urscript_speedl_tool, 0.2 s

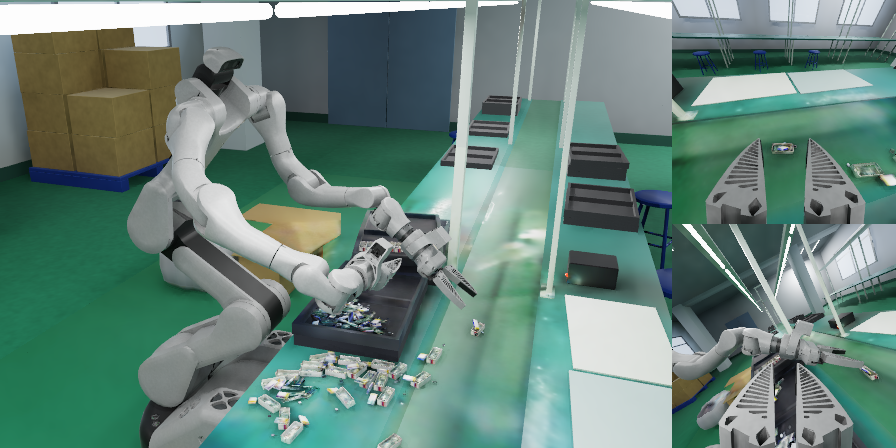R 145 645 1511, 43 14 89, 77 47 -44, 39. L 370 794 1563, 66 61 -44, -53 -3 -85, 80. Base. Camera 886, 0 34 94, 100 0 0

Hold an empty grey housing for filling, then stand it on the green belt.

halt
